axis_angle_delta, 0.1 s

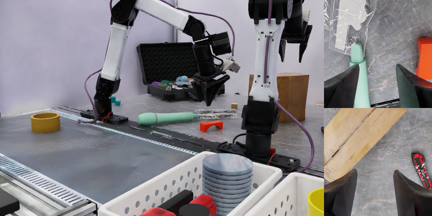R 371 -227 234, 55 12 -82, 20 -98 0, 49. L 207 0 84, 35 -8 -93, -42 -91 -8, 50. Camera -809 -694 339, 73 64 -23, 66 -75 0

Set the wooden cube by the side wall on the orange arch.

right gripper: 4.9
left position: 1.4 3.6 0.9; rotation: 0.46 0.21 -0.86 4.8; gripper: 5.0
